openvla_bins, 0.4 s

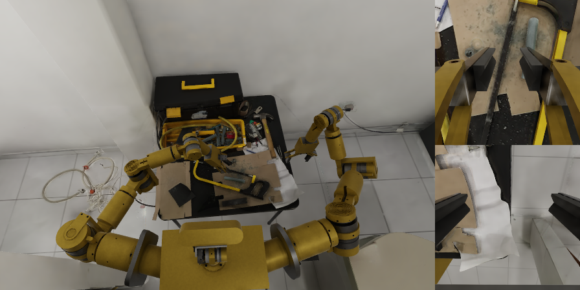R 425 88 1353, 0 49 87, 100 -7 4, 91. L 64 123 1366, 49 40 78, -6 90 -42, 31. Camera 1358, -1 -46 -89

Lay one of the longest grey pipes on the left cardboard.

128 128 128 128 128 128 255 113 107 140 132 124 117 91
